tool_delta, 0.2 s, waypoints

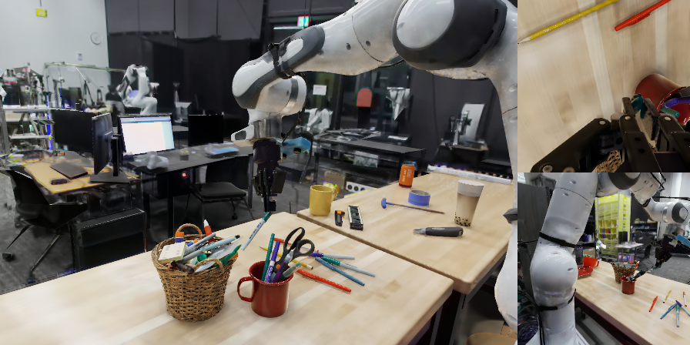R 42 266 742, 9 92 -37, 48 -37 -80, 11. Camera 428, 1 23 97, 100 -6 0

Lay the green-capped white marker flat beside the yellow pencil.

R511500528514477504489
